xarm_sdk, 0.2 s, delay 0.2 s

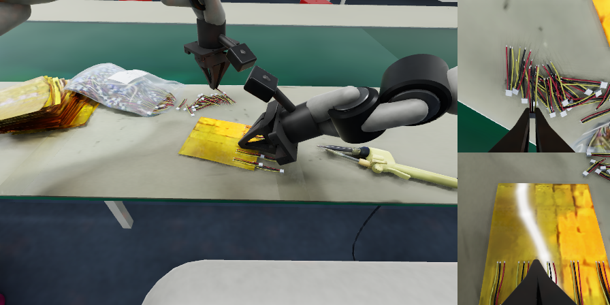R 366 27 14, 21 76 -62, 97 -26 1, 0. L 547 94 36, 0 0 -100, -67 75 0, 5. Base. Camera 62 59 302, 70 0 -72, 1 -100 1
right.set_servo_cartesian([366.3, 27.4, 14.4, 179.5, -51.9, 75.3])
right.set_gripper_position(0)
left.set_servo_cartesian([546.7, 93.7, 35.6, 179.9, 0.1, -138.2])
left.set_gripper_position(48)
base.move(0.0, 0.0, 0.0)

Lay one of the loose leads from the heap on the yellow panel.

right.set_servo_cartesian([366.5, 27.2, 14.5, 179.5, -51.9, 75.3])
left.set_servo_cartesian([546.1, 92.3, 38.0, 179.9, -0.1, -138.4])
left.set_gripper_position(0)
base.move(-0.2, 0.1, 0.0)
